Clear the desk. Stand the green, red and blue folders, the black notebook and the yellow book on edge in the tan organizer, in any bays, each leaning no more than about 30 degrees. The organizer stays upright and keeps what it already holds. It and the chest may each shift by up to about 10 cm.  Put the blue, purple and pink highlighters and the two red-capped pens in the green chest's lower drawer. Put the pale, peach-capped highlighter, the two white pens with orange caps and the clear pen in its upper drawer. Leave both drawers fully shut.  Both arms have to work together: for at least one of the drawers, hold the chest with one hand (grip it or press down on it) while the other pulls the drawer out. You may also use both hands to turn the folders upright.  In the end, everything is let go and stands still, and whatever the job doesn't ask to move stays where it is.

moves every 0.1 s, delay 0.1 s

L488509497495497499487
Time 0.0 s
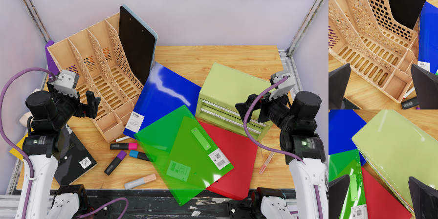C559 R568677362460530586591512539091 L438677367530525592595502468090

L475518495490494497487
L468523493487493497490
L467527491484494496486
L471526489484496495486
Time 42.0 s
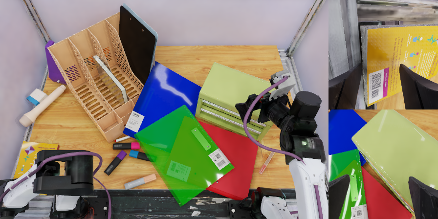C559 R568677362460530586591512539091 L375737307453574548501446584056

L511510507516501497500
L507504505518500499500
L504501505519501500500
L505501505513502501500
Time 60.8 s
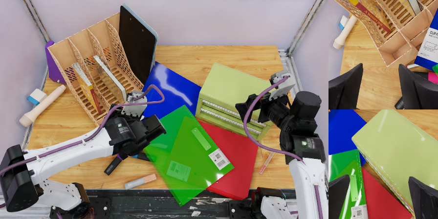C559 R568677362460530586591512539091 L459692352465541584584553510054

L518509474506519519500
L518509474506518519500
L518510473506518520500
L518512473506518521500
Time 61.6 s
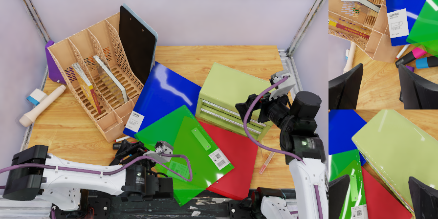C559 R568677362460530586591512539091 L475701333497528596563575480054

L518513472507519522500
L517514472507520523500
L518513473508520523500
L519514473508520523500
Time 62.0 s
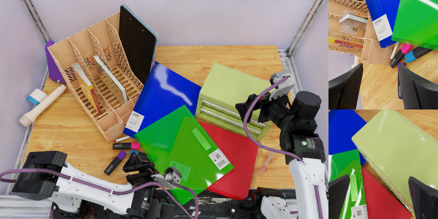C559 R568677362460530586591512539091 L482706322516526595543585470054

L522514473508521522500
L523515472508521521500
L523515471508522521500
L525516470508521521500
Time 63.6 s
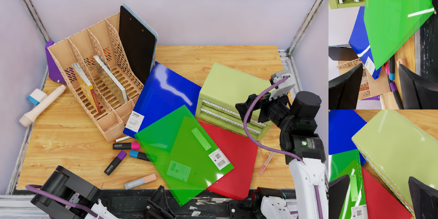C559 R568677362460530586591512539091 L500726300554529579486596474054

L502518500500501504500
L501518501500501505500
L500515501500501505500
L499512502500501505500
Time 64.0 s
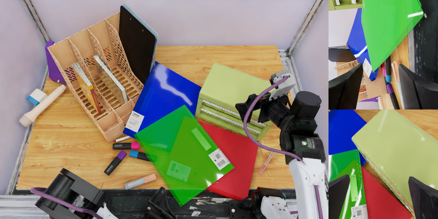C559 R568677362460530586591512539091 L501729299554529579486596474054

L499510502500500505500
L498510502500500505500
L498510502501500505500
L498510503501500506500
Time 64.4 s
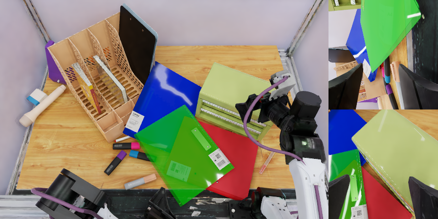C559 R568677362460530586591512539091 L501729299555529578486596474054

L498508502501500505500
L499505502500500503500
hold
hold
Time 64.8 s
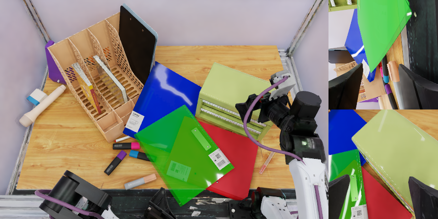C559 R568677362460530586591512539091 L500732299554531578483595474054

hold
hold
hold
L502504505
L505508509
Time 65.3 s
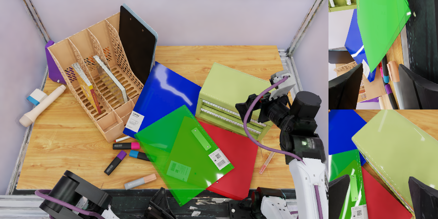C559 R568677362460530586591512539091 L500732300554531578482595474054

L508509514
L512508514
L518503514499502498500
L522499514498502496500
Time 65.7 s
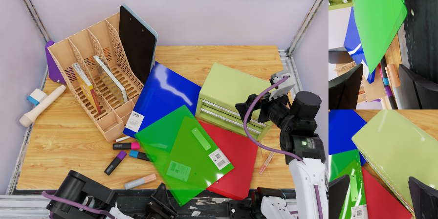C559 R568677362460530586591512539091 L501735305551532580479595475054

L522498514498503496500
L521497512499503496500
L519497509499503496500
L515497504499503497500
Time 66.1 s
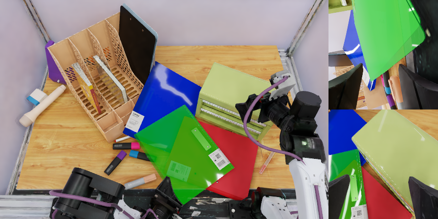C559 R568677362460530586591512539091 L505736311551532580480595475054

L513496503499503497500
L511497503499502497500
L511497505498502497500
L510498506498501497500
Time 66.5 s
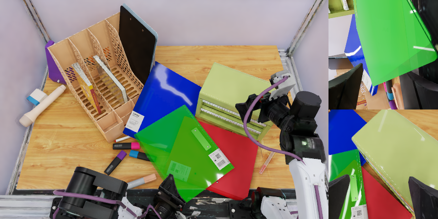C559 R568677362460530586591512539091 L507735313552532579479595475054

L511498505498502496500
L511498503499502496500
L509498501499502496500
L507497499499501496500
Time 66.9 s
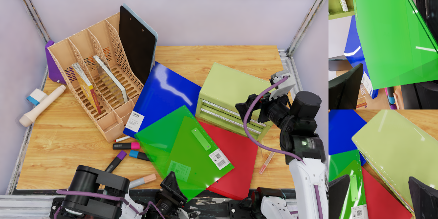C559 R568677362460530586591512538091 L509736315552532579479595475054

L506497498498501496500
L505497498498501496500
L505497498498501496500
L505497498499501496500
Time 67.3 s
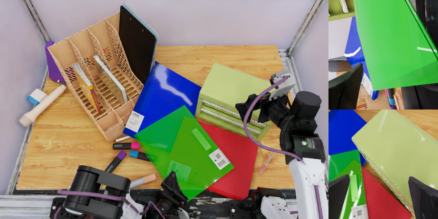C559 R568677362460530586591512538091 L509736315552532579479595475054

L504497499499500497500
L503497499
L501498500
L501498500
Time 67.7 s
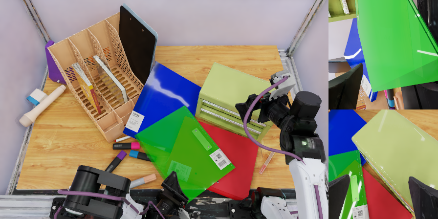C559 R568677362460530586591512538091 L510735315553532578480595475054

L501498500
L501498500
L501498500
hold
hold
L501498500
hold
hold
L501498500
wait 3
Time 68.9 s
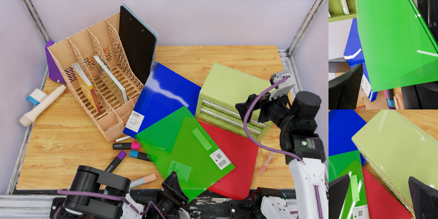C559 R568677362460530586591512538091 L510735315553532578481595474054

hold
hold
hold
hold
L500498500501500499460
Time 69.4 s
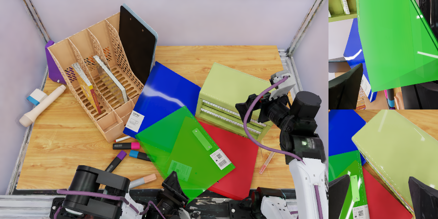C559 R568677362460530586591512538091 L510735315553532578481595474054

L500495500501500499460
L500492500502500499460
L500490500502500498482
L499492500501500497486
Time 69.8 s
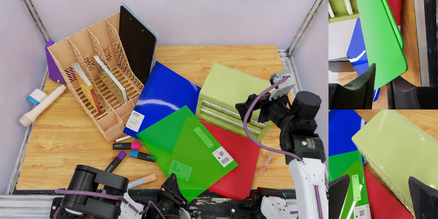C559 R568677362460530586591512538091 L510733315553531579480595476016

L498498500499500497490
L497493497500500497491
L496486495501500496491
L493470489502499495492
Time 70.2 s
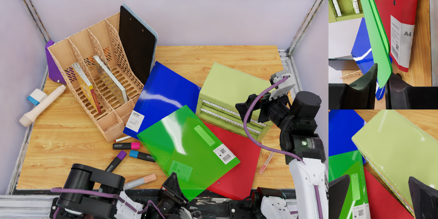C559 R568677362460530586591512538091 L511729315553527580483596479010

L491459483503499495492
L488452479505498496494
L488449478505497496495
L486449483507495498500
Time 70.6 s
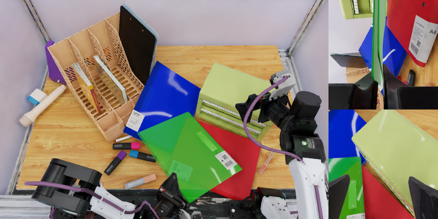C559 R568677362460530586591512538091 L511715310557522579491597479005

L484446487508493498500
L482445499506491495500
L481444509504489493497
L480445524499487489497
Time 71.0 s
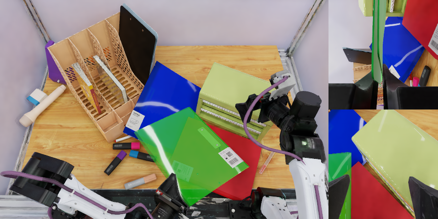C559 R568677362460530586591512538091 L510699306557517581499598479005

L481444534496486486497
L481445542493485484497
L483446543492486483497
L487450539491489483497
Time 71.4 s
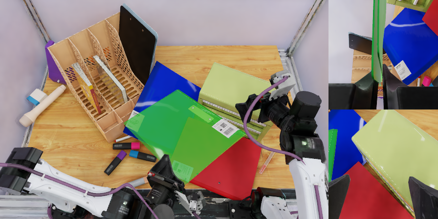C559 R568677362460530586591512538091 L504680316547513587520595475005

L491454536490491484497
L490462530489493484497
L489468524489493483497
L485478517489493482497
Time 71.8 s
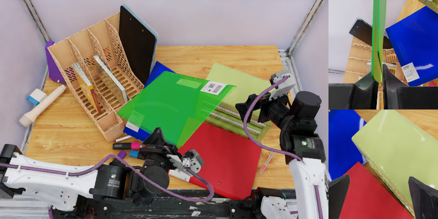C559 R568677362460530586591512538091 L499663329538513592544585470005

L482483512489492482497
L480486510489491481497
L478486510489491480497
L477486510489490479497
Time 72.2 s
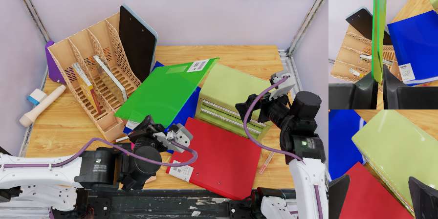C559 R568677362460530586591512538091 L492656334532515594563570468005

L477486510488489479497
L477485510488489479497
L478487510488489479497
L479490510489489480497
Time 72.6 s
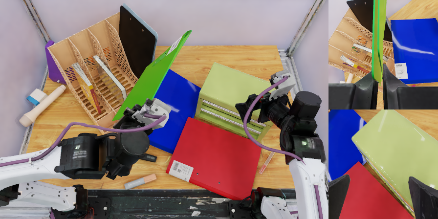C559 R568677362460530586591512538091 L484648338524518595582549470005

L479491509489490480497
L478489510489489480497
L477488512489488480497
L476489513490487483497
